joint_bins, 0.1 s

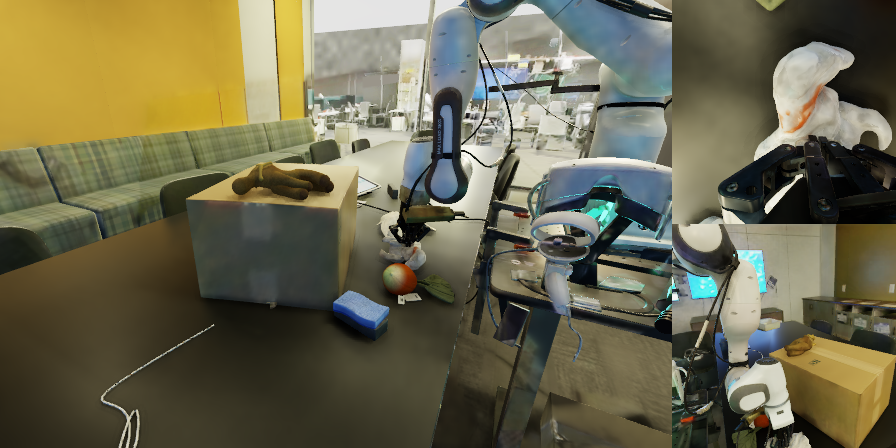R joints 10 48 -7 -138 3 191 54, 439 -8 39, 8 -8 -99, 78 63 1, 1. Camera 185 887 483, 46 -81 -37, -87 -50 0

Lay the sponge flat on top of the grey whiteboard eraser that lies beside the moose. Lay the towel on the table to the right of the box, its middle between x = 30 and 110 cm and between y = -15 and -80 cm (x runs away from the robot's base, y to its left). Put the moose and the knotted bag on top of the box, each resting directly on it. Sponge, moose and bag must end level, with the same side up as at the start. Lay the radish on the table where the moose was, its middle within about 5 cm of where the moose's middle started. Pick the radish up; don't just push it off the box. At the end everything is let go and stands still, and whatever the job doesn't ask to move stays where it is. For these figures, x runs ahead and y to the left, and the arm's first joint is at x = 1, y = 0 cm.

129 122 127 124 128 126 128 0
